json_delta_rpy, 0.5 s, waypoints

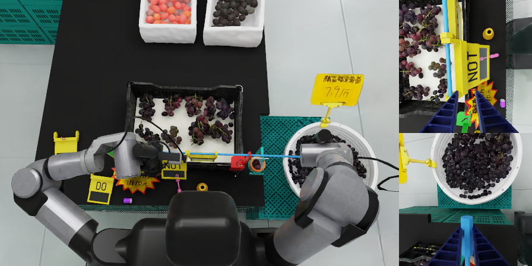R 322 -440 317, 20 -32 -93, -98 2 -21, 17. L 300 110 335, 14 -30 -94, -99 3 -16, 28. Camera 79 -8 1394, 29 -1 -96, 1 -100 2

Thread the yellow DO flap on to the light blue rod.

{"right": {"position": {"x": -0.1, "y": 0.1, "z": -0.1}, "grip": 0.00}, "left": {"position": {"x": -3.8, "y": 105.8, "z": 18.2}, "rotation": {"roll": -9.6, "pitch": 17.1, "yaw": 24.0}, "grip": 0.28}}
